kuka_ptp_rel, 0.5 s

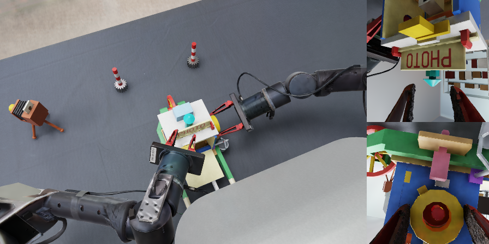R joints 15 125 -66 25 -25 111, 395 -123 130, 10 87 -49, -99 2 -16, 49. L joints -20 155 -30 79 93 104, 359 -7 239, 68 -53 -51, 62 79 1, 34. Camera 169 79 783, 37 -16 -91, -40 -92 0

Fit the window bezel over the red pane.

R: PTP_REL {A1 0.13, A2 0.24, A3 -0.57, A4 0.56, A5 -0.73, A6 -0.46}
R: GRIP(6.9)
